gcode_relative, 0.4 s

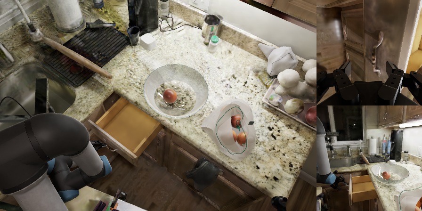R 302 308 -101, 60 -34 -72, 70 -20 68, 66. Camera 20 -93 1010, 48 18 -86, 36 -93 0

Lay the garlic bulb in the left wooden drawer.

G91 G1 X-4.1 Y1.5 Z2.5
